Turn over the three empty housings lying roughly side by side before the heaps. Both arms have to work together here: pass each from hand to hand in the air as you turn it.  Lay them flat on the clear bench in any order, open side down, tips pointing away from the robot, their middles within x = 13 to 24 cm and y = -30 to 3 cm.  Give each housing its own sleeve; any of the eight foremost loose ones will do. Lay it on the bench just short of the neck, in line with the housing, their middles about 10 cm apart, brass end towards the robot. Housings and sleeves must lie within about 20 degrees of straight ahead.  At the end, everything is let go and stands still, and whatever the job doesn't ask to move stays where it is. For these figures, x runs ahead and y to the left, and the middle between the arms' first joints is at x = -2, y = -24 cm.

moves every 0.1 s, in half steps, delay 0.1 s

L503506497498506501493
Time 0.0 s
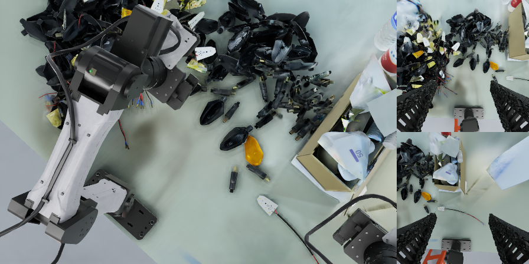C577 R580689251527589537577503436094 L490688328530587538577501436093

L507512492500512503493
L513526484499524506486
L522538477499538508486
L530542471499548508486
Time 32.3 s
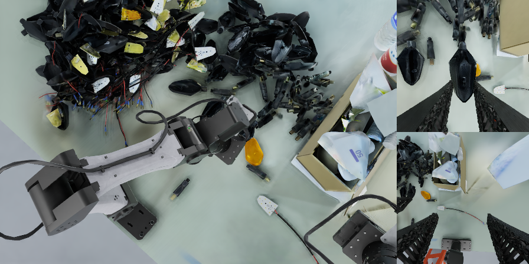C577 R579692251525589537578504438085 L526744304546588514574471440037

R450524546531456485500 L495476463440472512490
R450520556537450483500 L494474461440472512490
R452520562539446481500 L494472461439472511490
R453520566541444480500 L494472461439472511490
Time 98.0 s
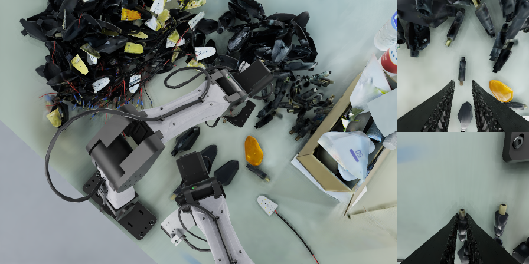C577 R502762263492599493431500573016 L524752327511598517583500445033

hold
R500500500500500500516 L501508504500504500500
R500500500500500500516 L501516507500508500500
R500500500500500500513 L502530512498510501500
L501540514500514500500
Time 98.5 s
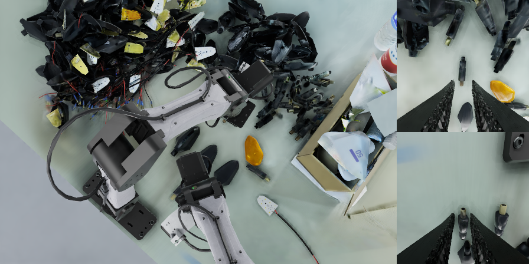C577 R502762263492599493431500573030 L524754327510598516582501443033

R500490500 L503544513502512499500
R500478500 L502544512503508497500
R503456500 L495540507
R503432503503502500500 L492536506
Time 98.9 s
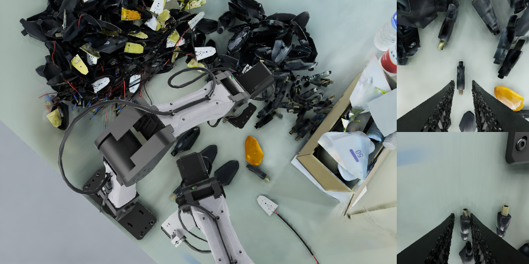C577 R502761261493599489431503573031 L525759328510598516580502440033

R514420504507512502500 L494526505
R527416499510522502500 L493518503
R549428484507536502500 L490514503
R566442477506548501500 L488514502
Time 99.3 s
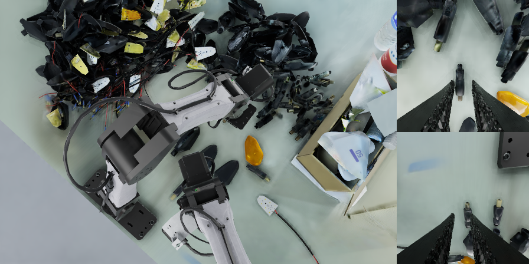C577 R505752260492599491435501576031 L526761328511598517580502439033

R575454468503556500500 L488512502
R576464457500558500500 L487512500
R576466457500558500500 L490510500
R573466459500558500500 L494506502
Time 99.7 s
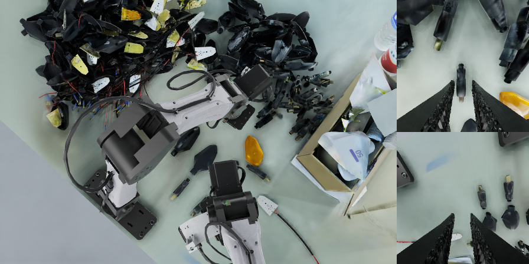C577 R517746255490599495458500591031 L524763328510598517579502439033

R573466459500558500500
R571466458500556500500
R569468458500554500500
R561472458500548500500
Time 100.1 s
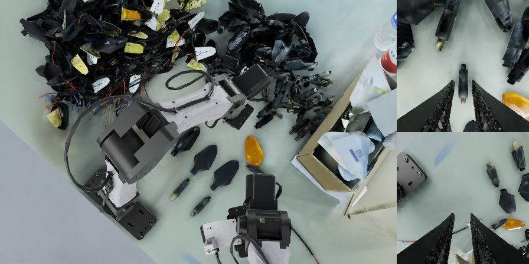C577 R529741249489599498485500599031 L524763329511598517579502439033

R546478465500540500500
R539482471502532499500
R532484476502528499500
R531484481502526499500
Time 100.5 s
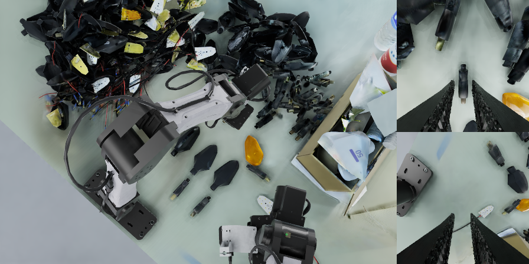C577 R536739245488599499503501600031 L524763329511598517579502439033

R526484484503522497500
R521484488504518499500
R518484493506514498500
R518484493506514498500
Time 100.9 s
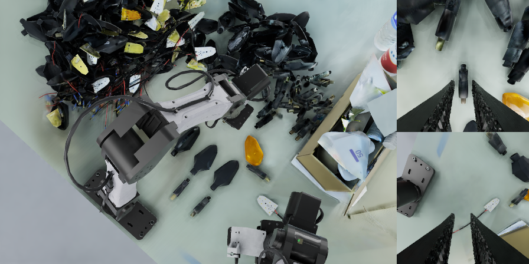C577 R539738242488599498512503599031 L524763329511598517579502439033

R519484495507514497500
R522482495507514497500
R516482497507512497500
R511484501507506497500
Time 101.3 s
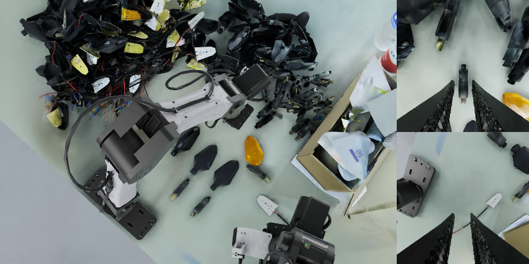C577 R541738241487599498518504598031 L524763329511598517579502439033

R508484504507504497500
R509484505509504495500
R509484505509504495500
R508484507509504495500
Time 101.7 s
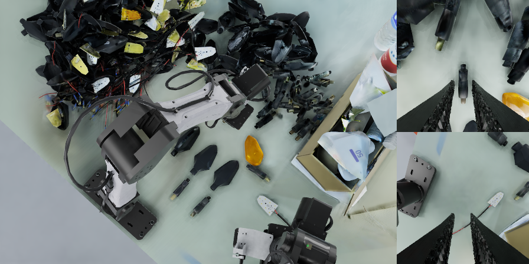C577 R541738240487599499519504598031 L524763328511598517579502439033

R508486507507502497500
R505490506
R505492506
R503496503
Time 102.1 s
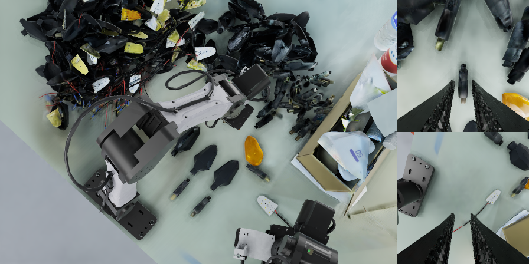C577 R542736241489599501520501598031 L524763328511598517579502439033

hold
hold
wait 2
L499500498498500501493
L499500498498500501493
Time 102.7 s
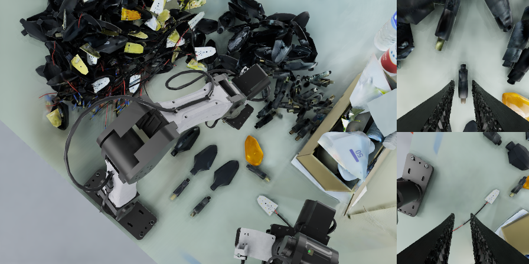C577 R542736241489599502520500598031 L524763328511598517579502439028

L500500500500500500486
L501500502500500500486
L501500502500500500488
L500500500500500500490
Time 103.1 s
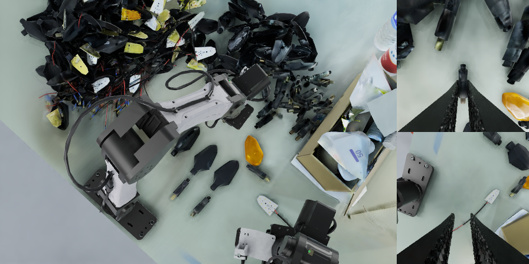C577 R542736241489599502520500598031 L524763328511598517579502439016

L501500502500500500494
L501500502500500500494
L501488502500500500494
L501478502
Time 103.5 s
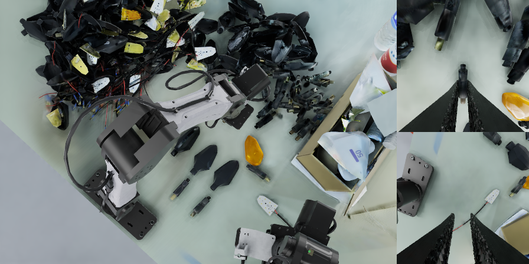C577 R542736241489599502520500598031 L524763328511598517579502439016

L497456497
L493432495
L476422480
L462414469505502493490
L467426472505502493490
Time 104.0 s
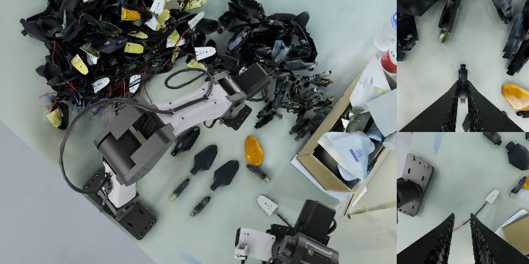C577 R542736241489599502520500598031 L521756326510598516579502439016

L450454458
L440478448
L426484437498504501490
L430476438
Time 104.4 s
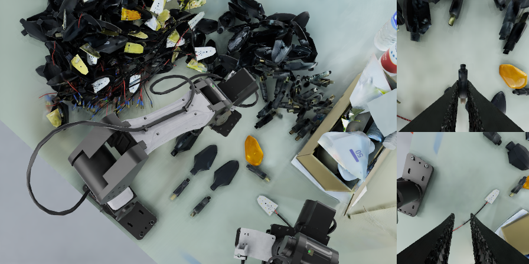C577 R542736241489599502520500598031 L510753317509598515579502439016

L434472443503504495490
L434478443502506496490
L431486440502506499490
L431490440502506499490
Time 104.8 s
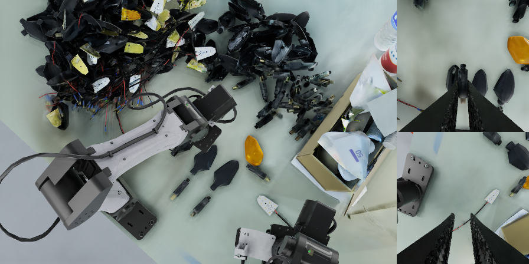C577 R542736241489599502520500598031 L501750310511598516579501438016

L430494438502506499490
L430496438500506500490
L429498437500506500490
L427500435500508500490
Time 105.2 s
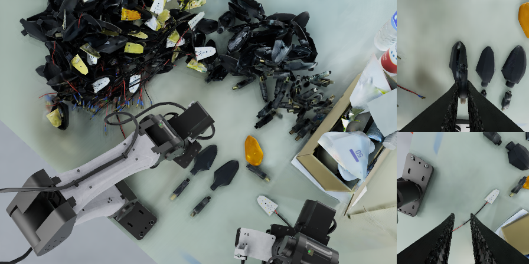C577 R542736241489599502520500598031 L489750299512598516578501437016

L430508438498508501490
L438514445498508501490
L448518455498506504490
L464526468
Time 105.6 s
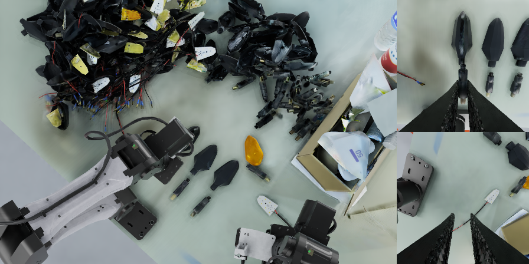C577 R542736241489599502520500598031 L480753292512598516577501436016

L478530479
L487530487
L496520495
L504514502505504496490
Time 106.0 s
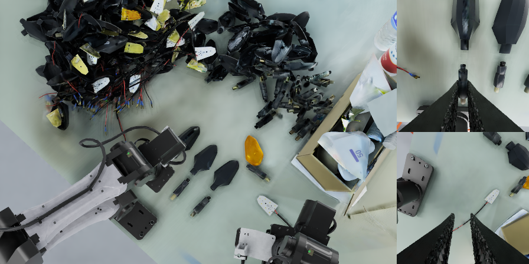C577 R542736241489599502520500598031 L476757289508599512577502436016

L511512507507504492490
L512514508507504492490
L512514508507504492490
L512508508507504492490
